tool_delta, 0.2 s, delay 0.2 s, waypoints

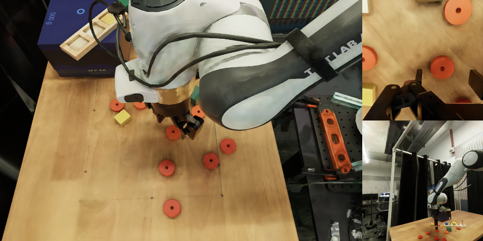R -16 515 246, 1 100 1, 79 -1 -62, 62. Camera 554, 0 89 45, 100 0 0

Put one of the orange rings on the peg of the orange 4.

R501500527501498502501
